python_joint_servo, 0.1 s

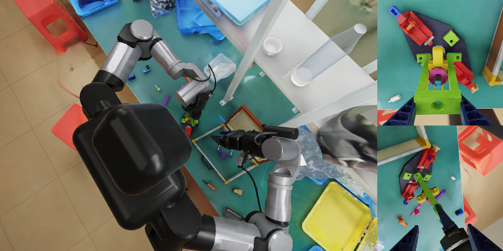R joints -59 -59 37 -102 -113 87 70, 295 -72 282, -32 52 -79, -87 16 46, 54. L joints -79 54 -73 -120 82 84 4, 277 103 170, 0 0 -100, 1 -100 0, 46. Camera 118 -109 1044, 13 19 -97, 81 -58 0
right.servo_j([-1.032, -1.030, 0.643, -1.781, -1.964, 1.511, 1.230])
right.gripper.move(0.054)
left.servo_j([-1.381, 0.945, -1.266, -2.096, 1.428, 1.468, 0.064])
left.gripper.move(0.046)

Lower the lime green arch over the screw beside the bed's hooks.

left.servo_j([-1.379, 0.945, -1.268, -2.086, 1.428, 1.465, 0.074])
left.gripper.move(0.000)
